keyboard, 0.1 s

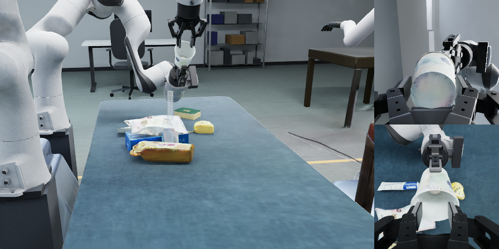R -5 108 1274, -8 89 45, 98 -1 18, 36. L -16 177 1338, 16 -60 -78, -12 -80 59, 58. Camera 477, 0 30 95, 100 0 0

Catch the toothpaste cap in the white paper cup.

R> f1 L> x1
